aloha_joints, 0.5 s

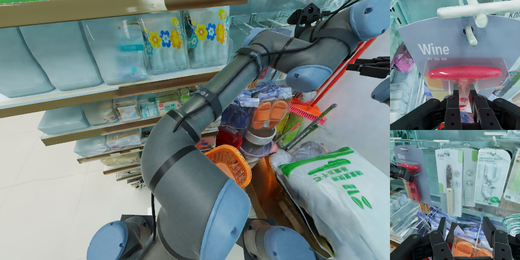R joints -126 -99 -92 -37 153 -46, 550 -557 1335, 77 54 -34, 57 -82 0, 53. L joints -134 -129 -39 -68 128 -43, 636 -291 1308, 75 14 -65, 18 -98 -1, 16. Camera 70 7 1602, 56 2 -83, 3 -100 -1
[-2.333, -2.256, -0.676, -1.178, 2.242, -0.744, 0.18, -2.204, -1.732, -1.606, -0.653, 2.667, -0.801, 0.61]

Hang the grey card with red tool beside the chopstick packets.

[-2.331, -2.258, -0.674, -1.178, 2.241, -0.742, 0.57, -2.204, -1.732, -1.606, -0.653, 2.667, -0.801, 0.62]
